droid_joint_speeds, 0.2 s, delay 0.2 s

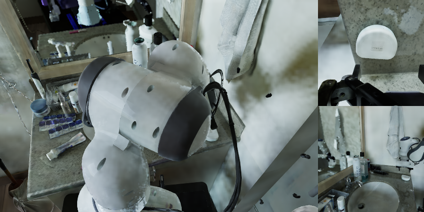R joints -17 -4 -22 -146 -44 151 83, 373 -337 83, 1 -39 -92, 100 8 -2, 87. Camera -196 -47 853, 66 -8 -75, -11 -99 1

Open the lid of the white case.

[-0.04, 0.01, -0.03, -0.02, -0.09, 0.04, 0.12, 0.00]
